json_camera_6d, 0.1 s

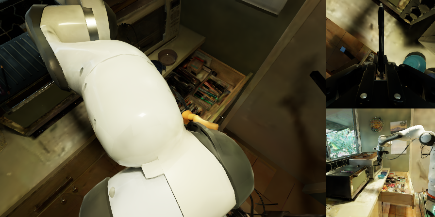R -251 -135 678, -19 48 86, 10 -86 50, 14. Camera 1027, -1 -49 -87
{"arm": {"position": [-0.251, -0.135, 0.678], "rotation": [-0.975, -0.185, -0.119, 0.102, -0.860, 0.500], "gripper": 0.014}}

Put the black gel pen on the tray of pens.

{"arm": {"position": [-0.182, -0.121, 0.729], "rotation": [-0.976, -0.039, -0.214, -0.073, -0.869, 0.489], "gripper": 0.000}}
